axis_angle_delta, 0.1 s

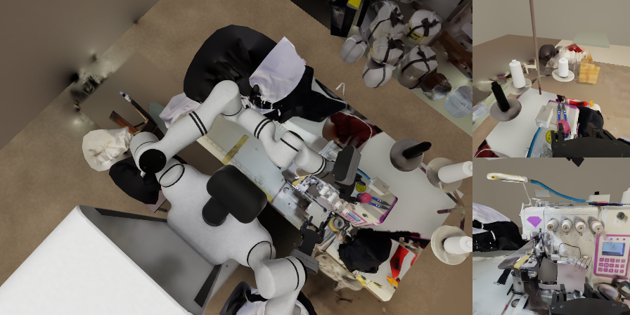R 217 -273 115, 91 22 -34, 24 -97 1, 39. L 334 -269 357, 29 -73 -62, -93 -36 0, 48. Camera 3 -71 1375, 16 14 -98, 66 -75 0

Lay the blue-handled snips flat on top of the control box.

right position: 0.0 0.0 0.0; rotation: -0.20 0.87 0.46 0.1; gripper: 4.0
left position: -0.1 1.0 0.6; rotation: 0.24 0.61 0.76 0.4; gripper: 5.0
